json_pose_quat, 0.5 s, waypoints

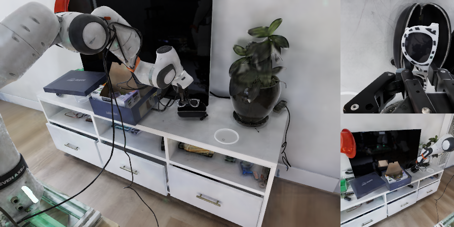R 786 -178 117, 38 -10 -92, 87 38 32, 27. Camera -140 -647 722, 71 45 -54, 49 -87 -7
{"arm": {"position": [0.786, -0.178, 0.117], "rotation": [0.188, 0.553, 0.809, 0.067], "gripper": 0.027}}

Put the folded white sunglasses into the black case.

{"arm": {"position": [0.815, -0.184, 0.123], "rotation": [0.208, 0.543, 0.809, 0.083], "gripper": 0.000}}
